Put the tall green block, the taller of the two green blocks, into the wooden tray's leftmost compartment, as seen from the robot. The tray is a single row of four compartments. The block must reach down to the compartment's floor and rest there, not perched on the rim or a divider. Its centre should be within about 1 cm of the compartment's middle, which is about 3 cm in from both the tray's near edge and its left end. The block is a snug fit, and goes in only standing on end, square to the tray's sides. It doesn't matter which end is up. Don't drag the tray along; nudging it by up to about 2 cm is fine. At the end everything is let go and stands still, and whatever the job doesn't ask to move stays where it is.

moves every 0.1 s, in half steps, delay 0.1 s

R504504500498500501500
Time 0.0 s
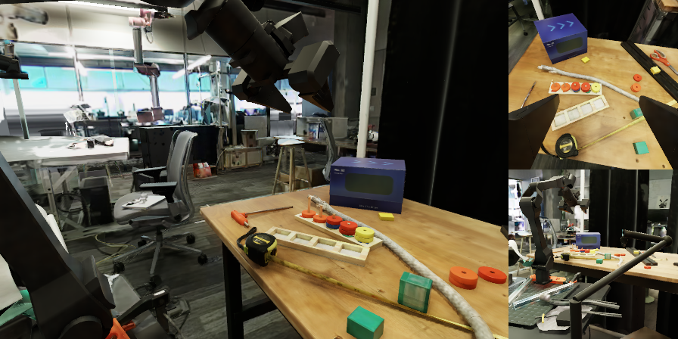C512 R522501364565562544556499417087

R518514499490500503500
R536528495482498508500
R552544491472498516500
R564558484467496519500
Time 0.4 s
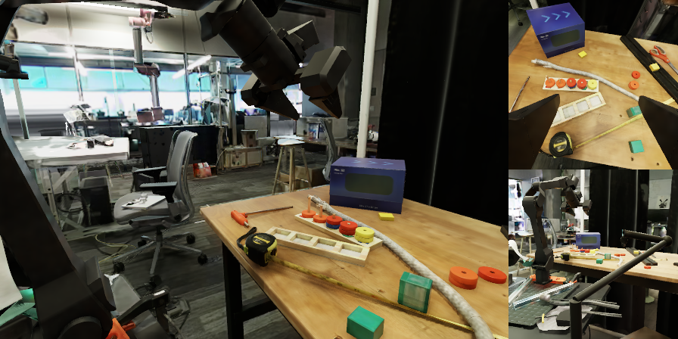C512 R527505364562568539557495418086

R572574477464494525500
R577586470463492528500
R575596462463490533500
R570604453465488536500
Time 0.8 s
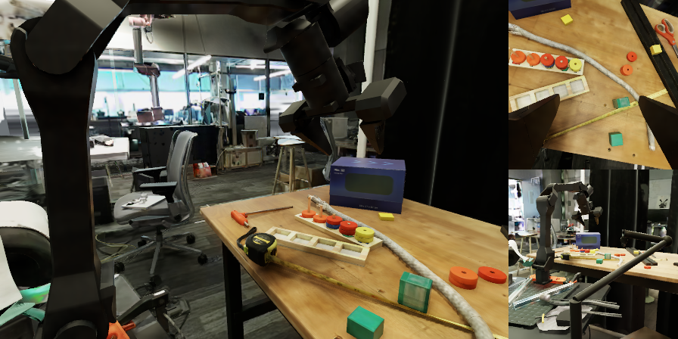C512 R541521359546586522563486423086

R563606445469486539500
R552604442474486538500
R540600445479486535500
R530590448484488532500
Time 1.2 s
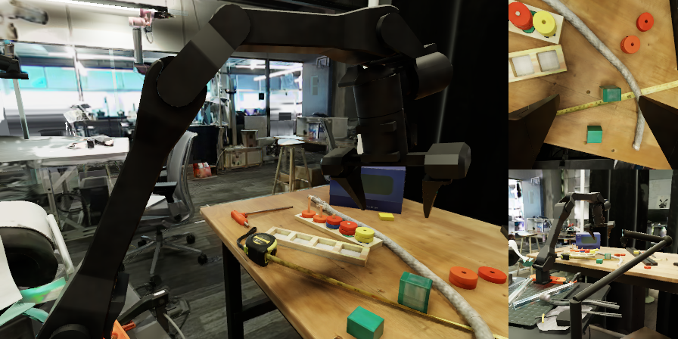C512 R553543348520598507573490432086

R521576456488490528500
R512558465491492521500
R507534480495494512500
R504512491
